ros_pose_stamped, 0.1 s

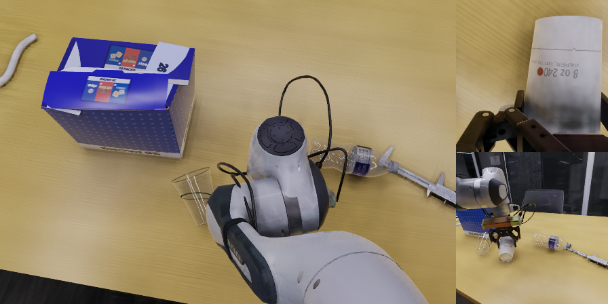R 469 191 35, -2 -1 -100, -58 81 0, 76. Camera 219 216 989, 33 7 -94, 21 -98 0
pose: {position: {x: 0.4694, y: 0.1905, z: 0.0353}, orientation: {x: 0.305, y: -0.952, z: 0.003, w: 0.013}}
gripper: {position: 0.0764}

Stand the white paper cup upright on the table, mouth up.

pose: {position: {x: 0.4727, y: 0.1995, z: 0.0333}, orientation: {x: 0.302, y: -0.953, z: 0.003, w: 0.020}}
gripper: {position: 0.0754}
